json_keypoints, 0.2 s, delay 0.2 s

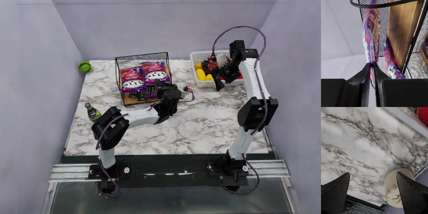R 396 -302 200, 29 16 -94, 56 -82 3, 79. L 397 46 234, 99 12 -10, -10 5 -99, 6. Camera -180 47 954, 51 -1 -86, -2 -100 0
{"right": {"points": [361.3, -320.8, 313.2, 368.1, -260.6, 198.4, 424.0, -342.4, 201.6]}, "left": {"points": [278.0, 31.9, 245.6, 395.2, 47.1, 220.9, 397.9, 45.9, 246.9]}}

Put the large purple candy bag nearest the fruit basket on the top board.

{"right": {"points": [360.2, -321.3, 313.7, 366.3, -260.4, 198.9, 423.2, -343.0, 202.0]}, "left": {"points": [283.8, 31.7, 210.0, 401.7, 43.9, 189.1, 403.6, 43.8, 209.0]}}
